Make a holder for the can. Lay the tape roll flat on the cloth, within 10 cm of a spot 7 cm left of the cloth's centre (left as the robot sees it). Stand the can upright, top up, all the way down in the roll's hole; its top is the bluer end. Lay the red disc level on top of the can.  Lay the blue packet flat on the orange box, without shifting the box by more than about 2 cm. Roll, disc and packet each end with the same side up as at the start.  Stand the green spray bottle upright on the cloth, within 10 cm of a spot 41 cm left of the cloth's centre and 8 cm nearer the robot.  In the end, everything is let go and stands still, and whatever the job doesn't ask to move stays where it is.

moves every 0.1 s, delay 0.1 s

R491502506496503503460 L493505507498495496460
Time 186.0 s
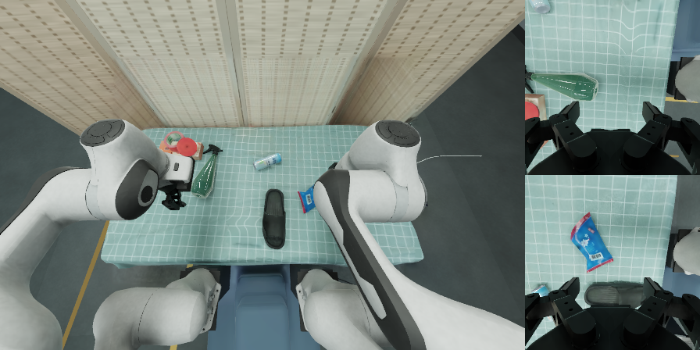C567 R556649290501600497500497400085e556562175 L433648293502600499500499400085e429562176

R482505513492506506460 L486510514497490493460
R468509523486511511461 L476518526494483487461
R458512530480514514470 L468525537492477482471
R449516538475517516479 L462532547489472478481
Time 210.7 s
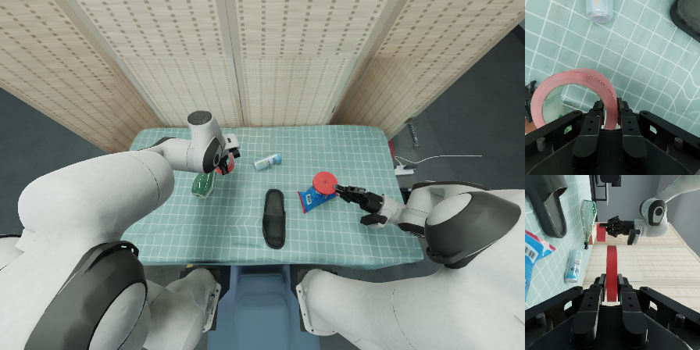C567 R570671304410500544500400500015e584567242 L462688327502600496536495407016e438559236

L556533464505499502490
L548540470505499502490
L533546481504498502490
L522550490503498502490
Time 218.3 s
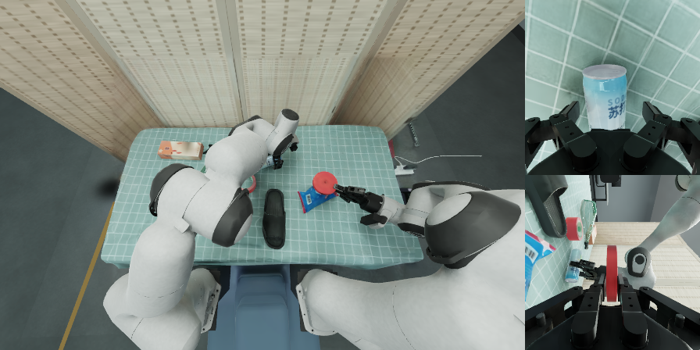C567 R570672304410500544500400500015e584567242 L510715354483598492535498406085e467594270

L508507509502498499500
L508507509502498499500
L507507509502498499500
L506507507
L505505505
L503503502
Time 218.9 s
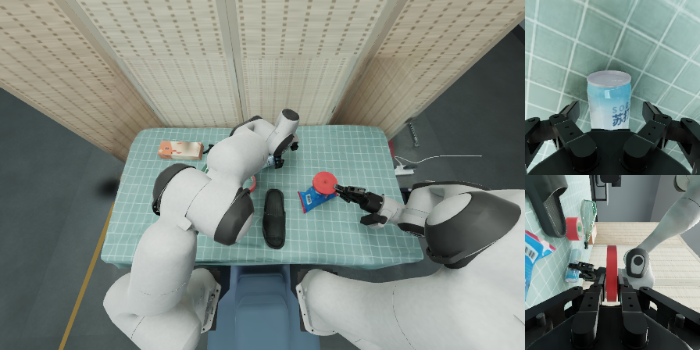C567 R570672304410500544500400500015e584567242 L511717356484598493536500407085e468595271

hold
hold
L499498499
L499498499
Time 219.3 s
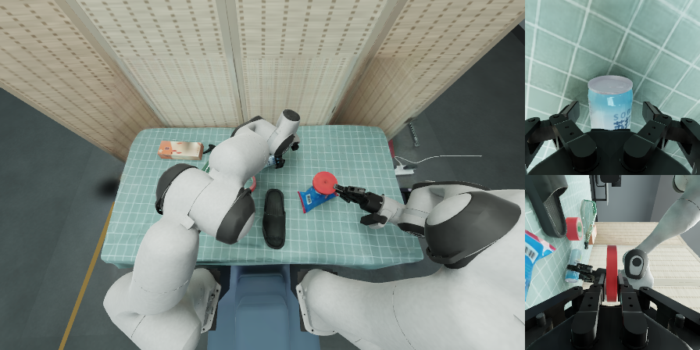C567 R570672304410500544500400500015e584567242 L512717357484598494536500407085e468596271

L498498499
L498498499
L498498499
L498498499
L498498499
L498498499
L499498498
L499498498
L499498498
L499498498500500500460
L499498498500500500460
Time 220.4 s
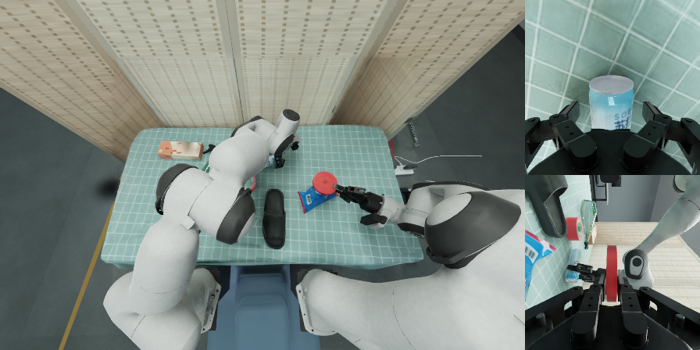C567 R570672304410500544500400500015e584567242 L512717357484599494537500407081e468596271

L499499498500500500460
L499500498500500500460
L498500497499500500460
L498501498499500500460
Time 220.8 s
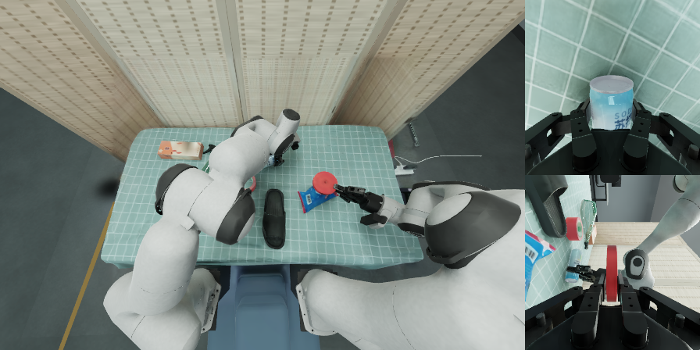C567 R570672304410500544500400500015e584567242 L512717357484599494537500407049e468596271

L498500498500500500460
L498500498500500500460
L499500499500500500460
hold
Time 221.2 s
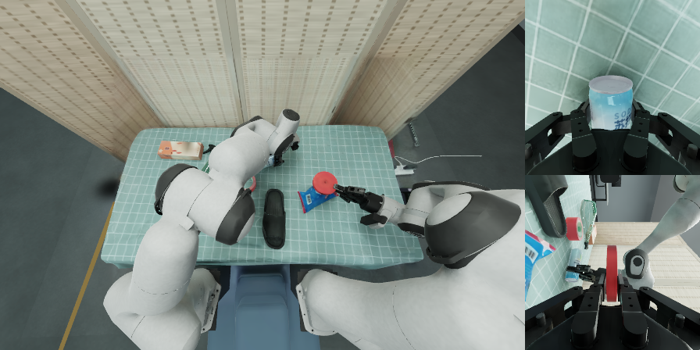C567 R570672304410500544500400500015e584567242 L511717356484598493537500407049e468596271

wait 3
L500487501
L500474501
L498452499500501497490
L496433496500502494490
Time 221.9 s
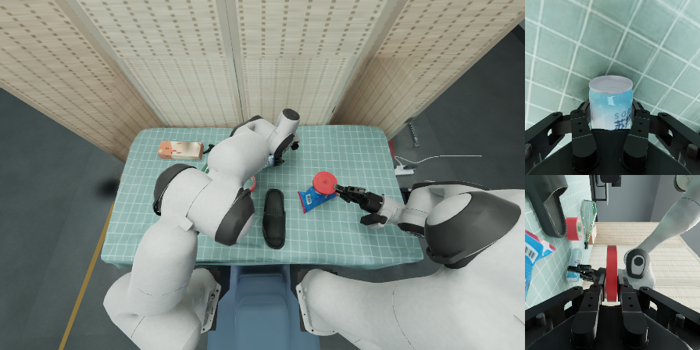C567 R570672304410500544500400500015e584567242 L512713357485599494537500407049e466592269

L489417488499506486490
L481409480498510478490
L474412472498513471490
L470419467499514466490
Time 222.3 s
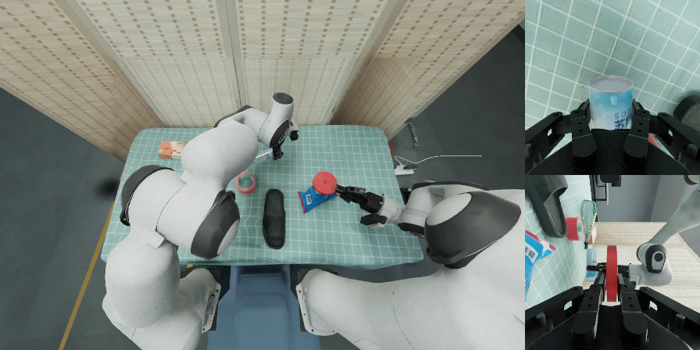C567 R570672304410500544500400500015e584567242 L510690355503600493530492405049e457579262

L468436465500515464490
L470451464501516464490
L473466465502516464490
L477474466503516464490
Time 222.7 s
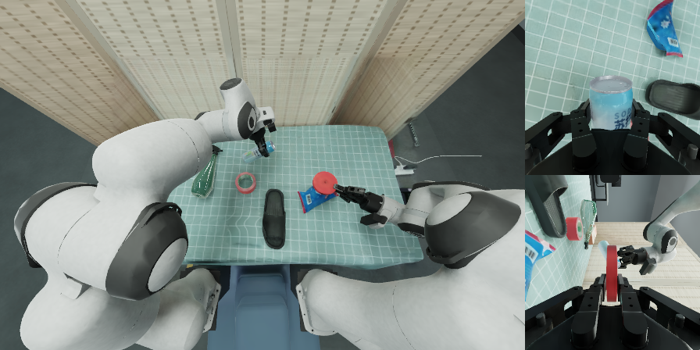C567 R570672304410500544500400500015e584567242 L499673346540591489512483402049e442566251

L479480467502516463490
L481481468502516462490
L482482471502516462490
L482483473502516461490
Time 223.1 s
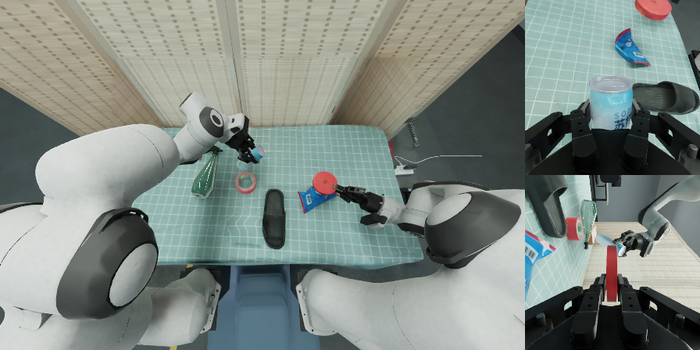C567 R570672304410500544500400500015e584567242 L491670336568570481492482402049e434563247

L483487475502517461490
L482493477502517460490
L482506481501516460490
L482516484501515460490
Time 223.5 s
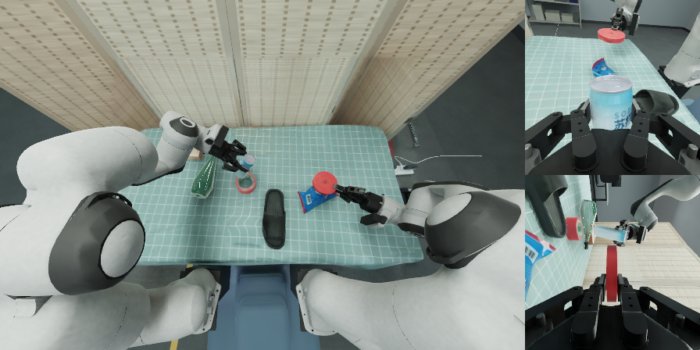C567 R570672304410500544500400500015e584567242 L483668325585542470471489405049e427566252

L488527493500512469490
L494534503500508477490
L500523510501506485490
L503509512501505490490
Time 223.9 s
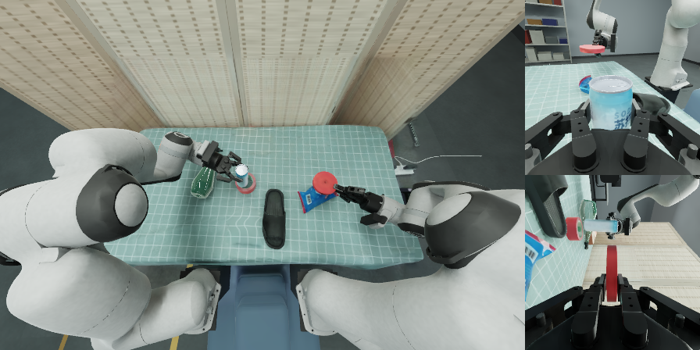C567 R570672304410500544500400500015e584567242 L479679320590522463463496407049e421574263

L503495513501504493490
L502489513501504494490
L502487511501503495490
L502489509501503495490
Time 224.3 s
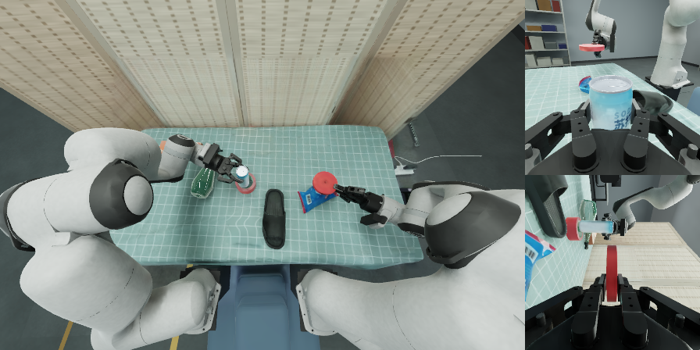C567 R570672304410500544500400500015e584567242 L479680321591520462462498408049e420578267

L502493508500503496490
L501497506500502497490
L501501503
L499502501
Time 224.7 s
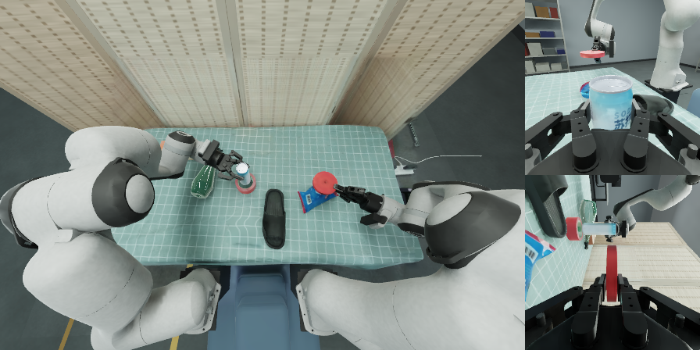C567 R570672304410500544500400500015e584567242 L480678323590517461460500408049e420579268

L498501499
L498500498
L498499498
L499499498
